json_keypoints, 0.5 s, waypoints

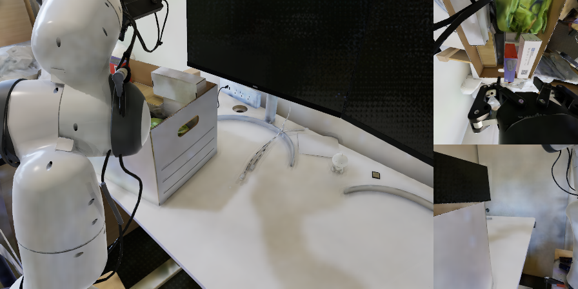R 329 568 396, -12 37 -92, -94 -34 -2, 88. Camera 18 -353 734, 48 64 -59, 80 -60 0
{"arm": {"points": [343.2, 522.7, 506.1, 380.0, 586.1, 396.8, 278.3, 549.1, 394.7]}}

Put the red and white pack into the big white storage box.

{"arm": {"points": [339.1, 493.0, 515.1, 374.3, 553.4, 403.6, 272.4, 516.9, 404.1]}}
